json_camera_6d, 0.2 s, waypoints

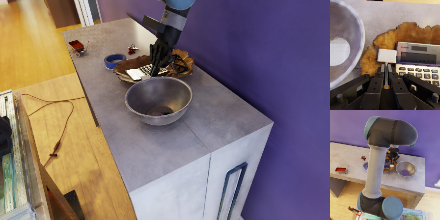R -36 -134 743, -36 85 38, -53 -52 67, 4. Camera 440, -6 -77 -64
{"arm": {"position": [-0.036, -0.134, 0.743], "rotation": [-0.769, -0.044, -0.637, -0.527, -0.521, 0.672], "gripper": 0.004}}

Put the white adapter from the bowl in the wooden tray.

{"arm": {"position": [-0.037, -0.133, 0.745], "rotation": [-0.768, -0.043, -0.640, -0.529, -0.521, 0.670], "gripper": 0.000}}
